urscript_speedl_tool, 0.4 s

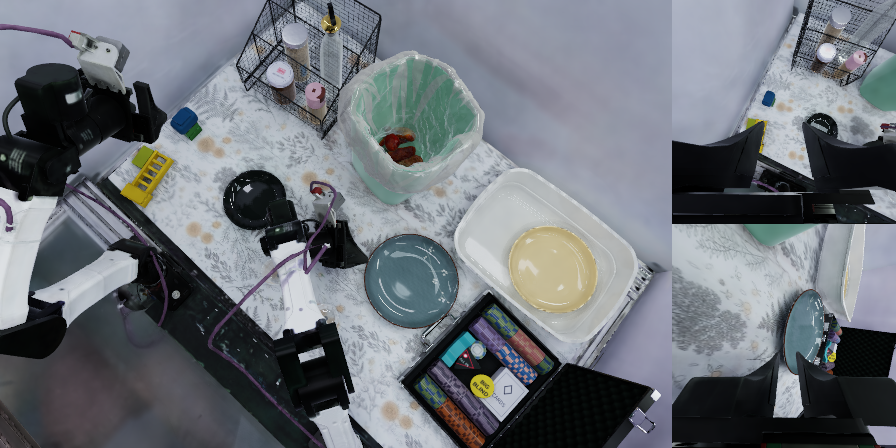R 50 909 153, 82 54 21, 58 -78 -24, 26. L -342 663 377, 25 57 78, 96 -1 -29, 59. Camera 963, 0 97 24, 100 0 0

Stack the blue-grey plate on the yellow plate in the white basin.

speedl(in_tool([-0.034, -0.006, 0.060, 0.00, 0.00, -0.01]), a=5) # right
rq_move(180) # right
speedl(in_tool([0.000, 0.000, 0.000, 0.00, 0.00, 0.00]), a=5) # left
rq_move(90) # left
